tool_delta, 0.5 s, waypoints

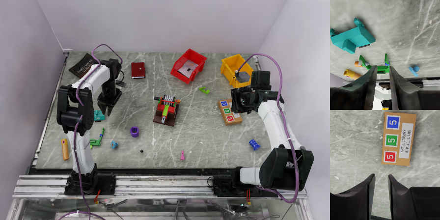R 334 802 504, -16 82 55, 96 0 27, 24. L -239 879 518, -10 99 -9, 94 6 -33, 22. Camera 953, 3 85 52, 100 -3 0

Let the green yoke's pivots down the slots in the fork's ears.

R501500500500501500499 L466499526490473480499
